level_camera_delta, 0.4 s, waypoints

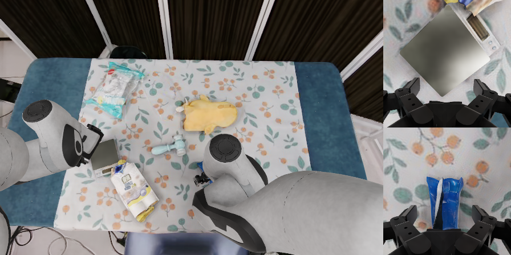R 80 803 151, 2 100 0, -89 2 -46, 85. L -366 820 246, 0 100 0, -37 0 -93, 85. Camera 842, 0 92 38, 100 0 0

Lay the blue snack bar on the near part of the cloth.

R496512510500500502500 L498508505500501500500
